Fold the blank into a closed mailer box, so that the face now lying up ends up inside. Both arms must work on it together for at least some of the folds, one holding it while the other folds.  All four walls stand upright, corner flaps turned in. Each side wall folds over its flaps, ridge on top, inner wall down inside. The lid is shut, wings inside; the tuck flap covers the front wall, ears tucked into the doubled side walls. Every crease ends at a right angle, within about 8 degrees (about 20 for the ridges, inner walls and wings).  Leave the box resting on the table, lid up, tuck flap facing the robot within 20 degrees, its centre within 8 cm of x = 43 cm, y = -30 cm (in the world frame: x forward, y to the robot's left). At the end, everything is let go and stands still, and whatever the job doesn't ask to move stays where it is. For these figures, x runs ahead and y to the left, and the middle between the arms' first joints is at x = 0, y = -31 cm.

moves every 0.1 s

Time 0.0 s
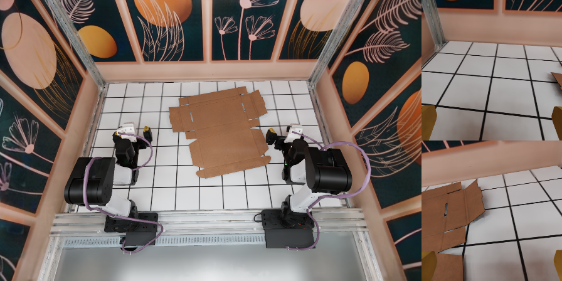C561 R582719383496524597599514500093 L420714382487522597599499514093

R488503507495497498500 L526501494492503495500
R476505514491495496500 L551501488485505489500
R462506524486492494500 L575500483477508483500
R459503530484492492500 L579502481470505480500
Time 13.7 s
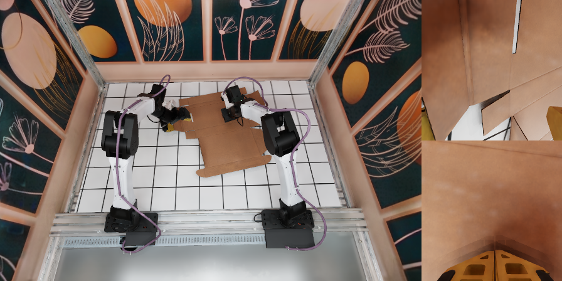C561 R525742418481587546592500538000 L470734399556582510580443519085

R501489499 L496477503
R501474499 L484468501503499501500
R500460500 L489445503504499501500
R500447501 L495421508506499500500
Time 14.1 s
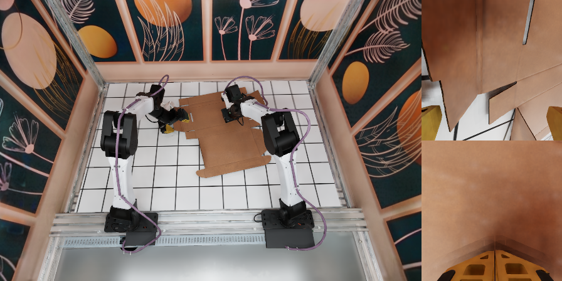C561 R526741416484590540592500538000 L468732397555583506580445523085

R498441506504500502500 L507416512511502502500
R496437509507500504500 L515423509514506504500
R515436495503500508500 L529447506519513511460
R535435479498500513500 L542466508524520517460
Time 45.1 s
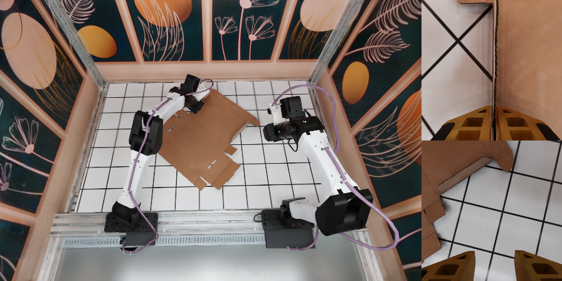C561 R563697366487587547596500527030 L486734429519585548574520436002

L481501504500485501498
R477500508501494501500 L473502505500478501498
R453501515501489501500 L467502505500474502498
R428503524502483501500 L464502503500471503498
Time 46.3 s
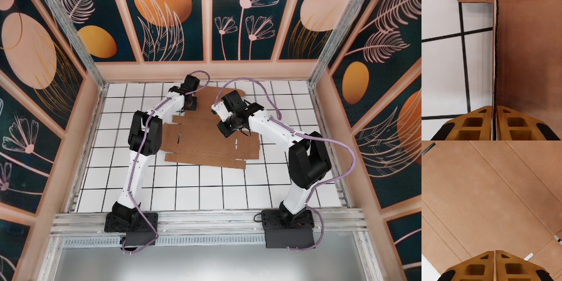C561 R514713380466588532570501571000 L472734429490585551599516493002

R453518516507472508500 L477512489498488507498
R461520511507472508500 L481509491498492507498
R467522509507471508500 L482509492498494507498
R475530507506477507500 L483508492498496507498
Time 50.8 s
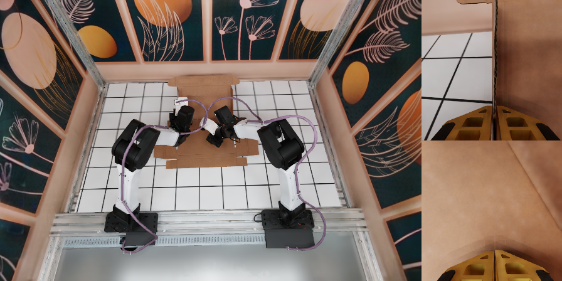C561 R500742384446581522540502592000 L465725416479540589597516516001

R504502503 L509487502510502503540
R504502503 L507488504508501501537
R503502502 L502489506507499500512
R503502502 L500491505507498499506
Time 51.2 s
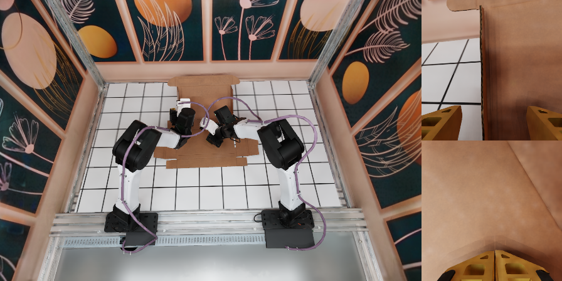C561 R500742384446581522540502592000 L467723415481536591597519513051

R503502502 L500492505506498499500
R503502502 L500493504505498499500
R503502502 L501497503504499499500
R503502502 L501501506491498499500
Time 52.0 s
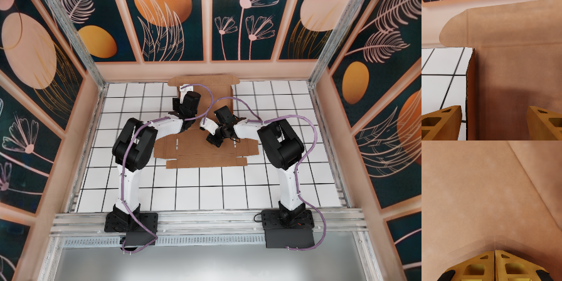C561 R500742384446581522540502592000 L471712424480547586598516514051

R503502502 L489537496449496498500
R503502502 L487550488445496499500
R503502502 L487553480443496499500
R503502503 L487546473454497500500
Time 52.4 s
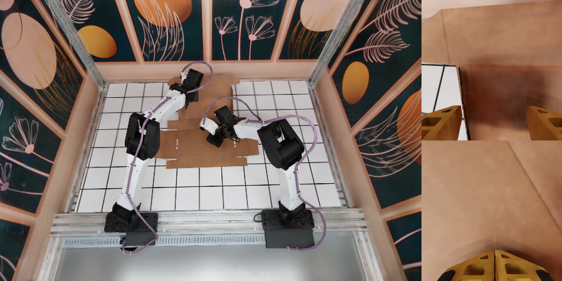C561 R500742384446581522540502592000 L472715432480573565598517511051

R504502503 L486538466464497500500
R504502502 L485532463473498501500
R503502502 L488524471481498500500
R503502502 L491518481486497499500
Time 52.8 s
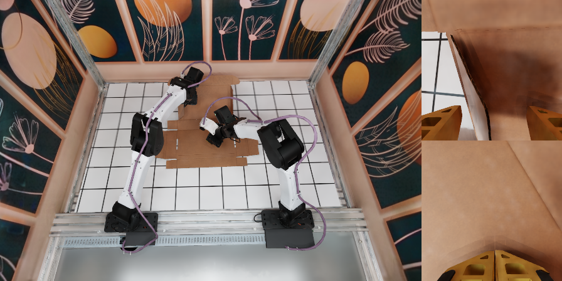C561 R500742384446581522540502592000 L470720426478584550598520508051

R503502502 L492515485489497499500
R503502502 L492513489491497499500
R503502502 L493511490493498500500
R503502502 L495507493496499501500
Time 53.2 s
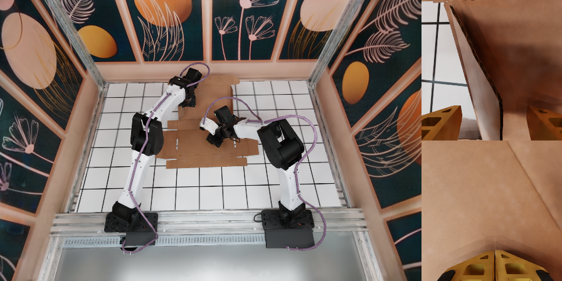C561 R500742384446581522540502592000 L469723424478588543598520509051

R503502502 L499503497
R503502502
R503502502
R503502502
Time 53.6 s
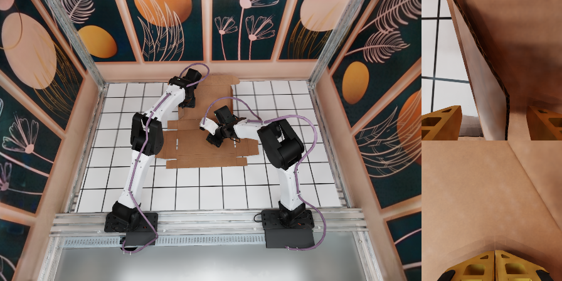C561 R500742384446581522540502592000 L468724423478588542598520509051

R503502502
R502503501 L499498497505498503514
R501504501 L498497494509495506514
R501505501 L495495492512493508508
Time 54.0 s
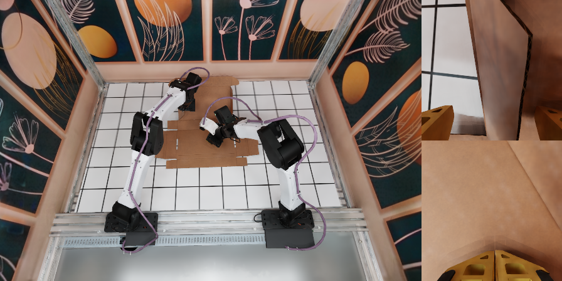C561 R500742384446582522540502592000 L466730420473588539596524511064

R502505501 L497478497518492508500
R502505500 L501463503523493507500
R502506500 L500457505525492507500
R502506500 L498460505522492506500
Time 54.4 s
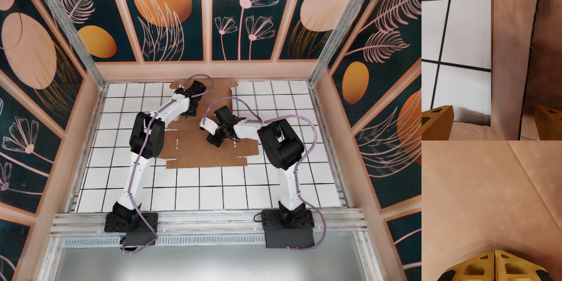C561 R500742384446582522540502592000 L466730417464581545593531519065

R502506500 L497466506518494504500
R502506500 L497470506514496502500
R502506500 L498472505511497501500
R502506500 L499471504510498501500
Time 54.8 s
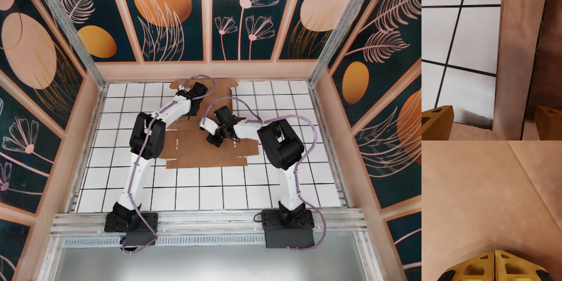C561 R500742384447582522540501592000 L465729418460578549592532524065

R502506500 L499471504509499501500
R502506500 L500474503508499500500
R502506500 L502481502506500500500
R502506500 L501492500
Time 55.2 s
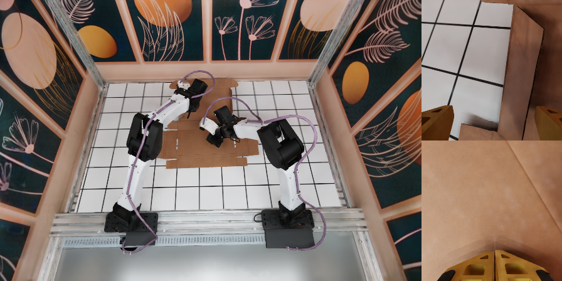C561 R500742384447582522540501592000 L465721419460573555591530527065

R502506500 L500502499
R502506500 L500506499
R502506500 L500504500
R502506500 L500504500
R502506500 L500504500
R502506500 L500504500
R502506500 L500504500
R502506500 L500504500
R502506500 L500504500
R502506500 L500504500
R501506500 L501506501493501499495
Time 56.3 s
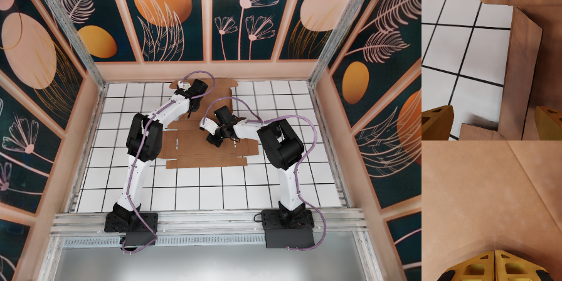C561 R500742384447582522540501592000 L465721419459573555591530527064

R500505500 L502509503487502498495
R500505500 L504511504481503497500
R501505500 L503518500476504497500
R501505499 L492527495478503499500
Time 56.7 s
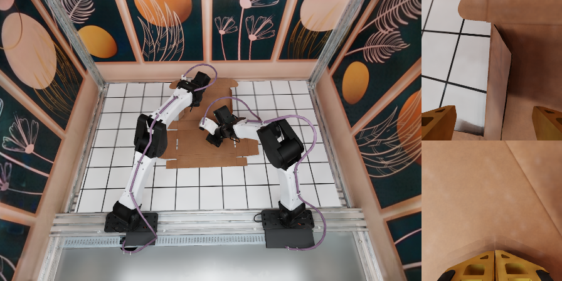C561 R500742384447582523540501592000 L470720425464578552593528523060

R501505499 L484535492481502501500
R501505499 L484531488485502502500
R501505499 L490523492489501501500
R501505499 L495518493491501500469
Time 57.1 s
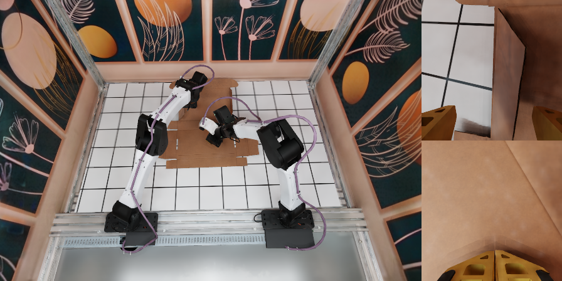C561 R500742384447582523540501592000 L467724424463581545593531520053

R501505499 L496517493492501500469
R501505499 L496515494493501499484
R501505499 L496511495494501499500
R501505499 L496510496495501499500
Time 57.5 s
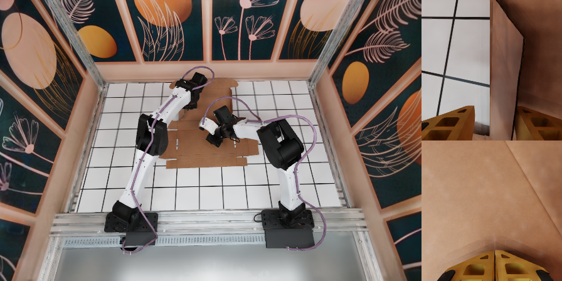C561 R500742384447582523540501592000 L467726423464583543593531518030

R501505499 L496509497496500500500
R501505499 L497507498497500500470
R501505499 L499504498498500500470
R501505499 L500500499500500500488
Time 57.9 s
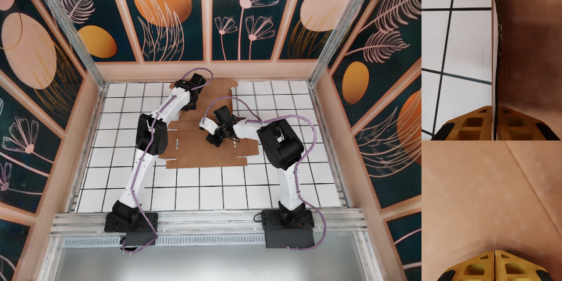C561 R500742384447582523540501592000 L466729422464585540593531517002

R501505499 L501498500
R501505499 L501498500
R501505499 L501498500
R501505499 L501498500
R501505499 L501498500
R501505499 L501494498504500500499
R501505499 L501490495508501499499
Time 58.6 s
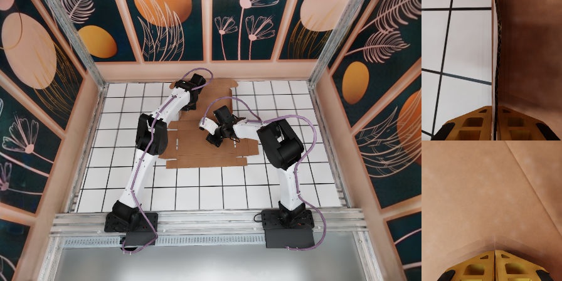C561 R500742384447582523540501592000 L466730422465584540593531517002

R501505499 L501482490516501499499
R501505499 L500470485522502498499
R502505499 L501464483527502499499
R503505499 L505460484530503500498
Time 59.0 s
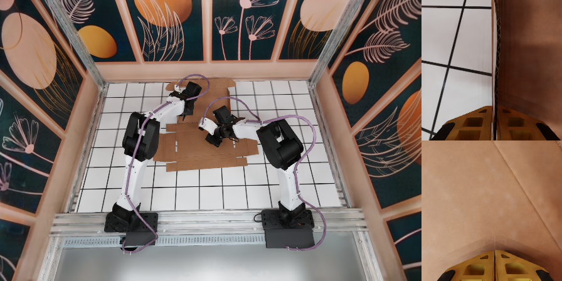C561 R499742384447582523540500592000 L463728417467578554594524523002

R503505499 L508459484531504501498
R503505499 L510459482532505501498
R503505499 L510461480531506501499
R503505499 L511463478531506501498
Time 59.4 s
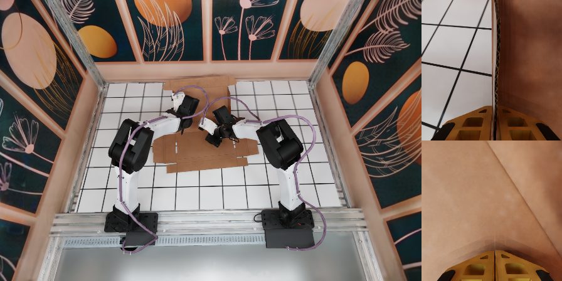C561 R499742384447582523540500592000 L462722410468560573595516528002

R503505498 L511466476531507501498
R503505498 L511468474531507502498
R503505498 L512472472531507502498
R503505498 L512475473529507502498
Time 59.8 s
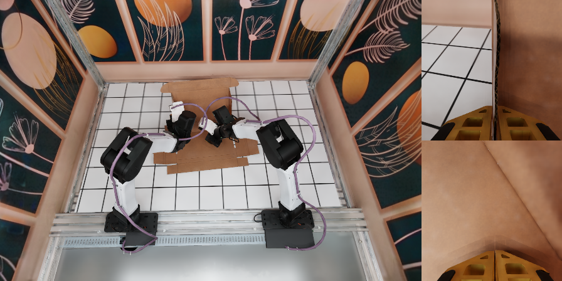C561 R499742384447582523540500592000 L462718403471540587596509528002

R503505498 L511479479522506502498
R503505498 L511482480519506502498
R503505498 L510485481517505502498
R503505498 L510488482516505502498
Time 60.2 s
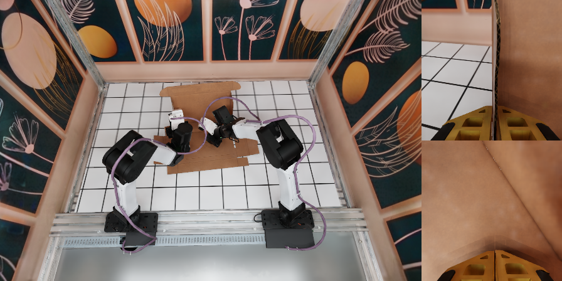C561 R499742384447582523540500592000 L463715397473521594596505526002

R503505498 L510490484514505502499
R503505499 L509491486512504502499
R504505499 L509492486511505502499
R503505499 L509493486511505502499
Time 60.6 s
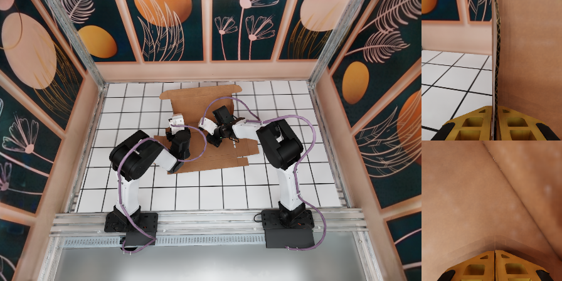C561 R499742384447582523540500592000 L463715394474511596597503526002

R503505498 L509493485511505501498
R503505498 L509494487509504501498
R503505498 L508494489507504501499
R503505498 L508494491505504501499
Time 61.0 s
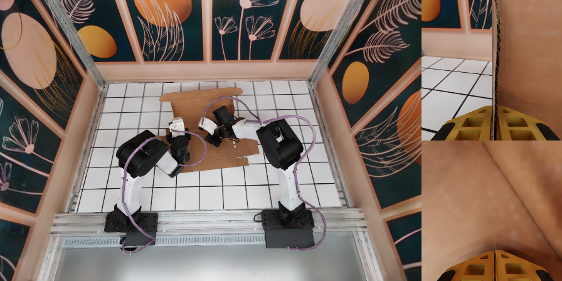C561 R499742384447582523540500592000 L463715393475505597597502525002

R503505498 L508494492503504501499
R503505498 L508494493503504501499
R503505499 L508494493503504501499
R503506499 L507495494502503501499
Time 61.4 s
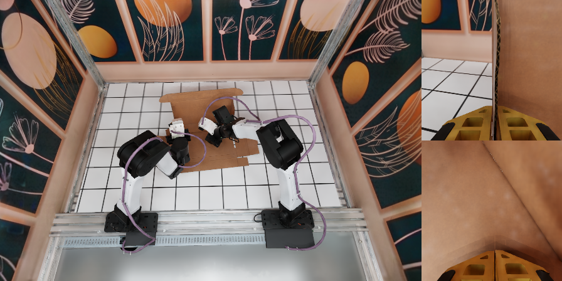C561 R499742384447582523540500592000 L463714392475503597597502525002

R504505499 L507495496502503501498
R503505498 L507496498501503501498
R503505498 L506497500501503501499
R503506498 L506498501
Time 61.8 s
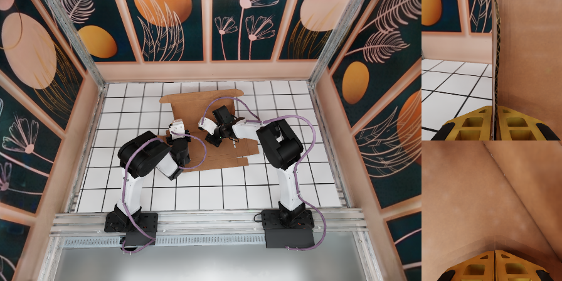C561 R499742384447582523540500592000 L464714391475502597597502525002

R503506498 L505498501
R503506497 L505499501
R503506497 L505499501
R503506497 L504499501
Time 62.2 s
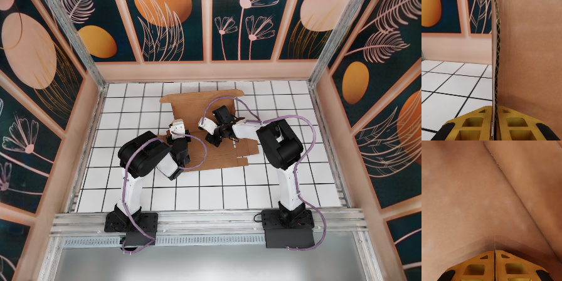C561 R499742384447582523540500592000 L464714391476502597597503524002

R504506497 L504500501
R504506497 L504500501
R503506497 L504500501
R503506497 L504500501
R503506497 L504500501
R503506497 L503500501
R503506496 L503500501
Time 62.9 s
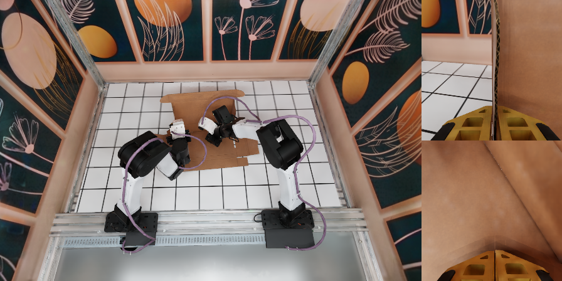C561 R499742385448582524540499592000 L464713391476502597597503524002

R502506496 L502500501
R502506495 L502500501
R502506495 L502500501
R502506495
R502506495
R502506495
R502506495
R502506495
R501506495
R501508493
R501510491
R502510492
R502510492497500500500
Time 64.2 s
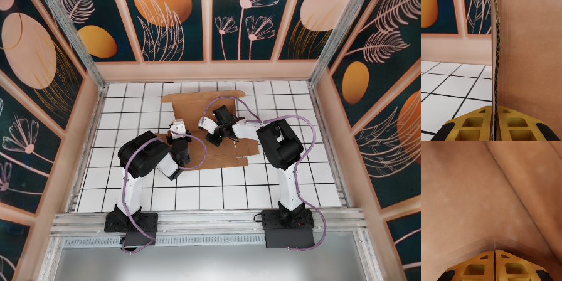C561 R500742385448582525541498591000 L465713391478502597597503522002

R502510491497500500500 L500500499498500499498
R502510491497500500500 L500500498497500499498
R502510491497500501500 L500499497495500499498
R501509491497500501500 L500497495493500499499
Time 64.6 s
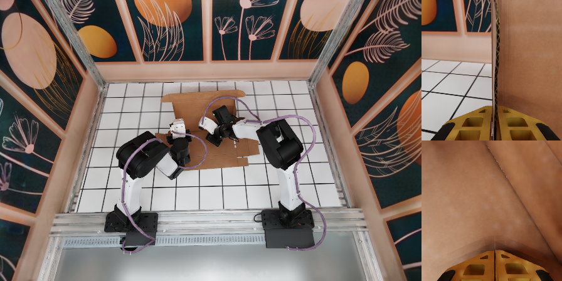C561 R500742385449582525541497591000 L465714391478504597597502522002

R501509491496500501500 L499498494492499499499
R501509491496500501500 L500498493491499499498
R501509491496500501500 L500499493491499499498
R501509491496500501500 L500499492491499499499
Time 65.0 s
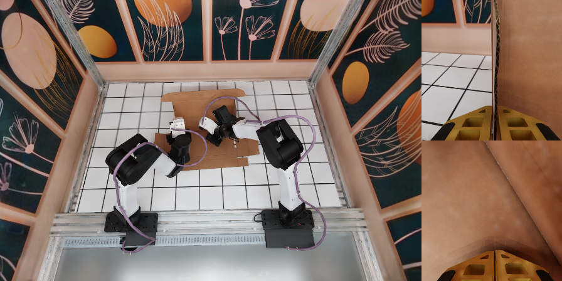C561 R500742385449582525541497591000 L465713390478513597597504522002

R501509491496500501500 L499500494492499499499
R501509491496500501500 L500500494494499499499
R502509491496500501500 L499500495496500500499
R502509491496500501500 L499500495
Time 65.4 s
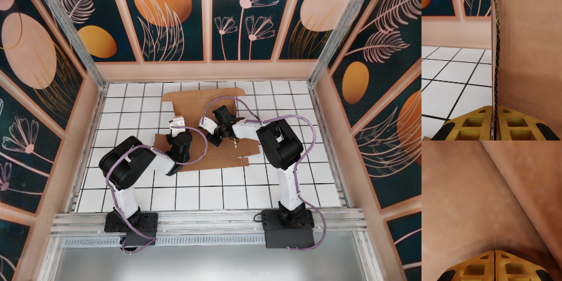C561 R500742385449582525541498591000 L465713389478518596598504522002

R502509491496500501500 L499500496
R501510491496500500500 L499500496
R501509491496500500500 L499500496
R502509491496500500500 L499500497
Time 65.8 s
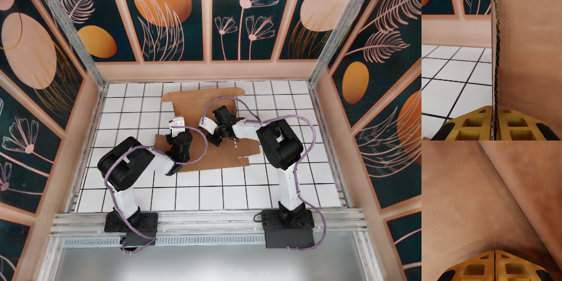C561 R500742385448582525541498591000 L466713389478519596598504521002

R502509491496500500500 L498500497
R502510491496500500500 L498500498
R502510491496500500500 L498500498
R502509491497500500500 L498500498
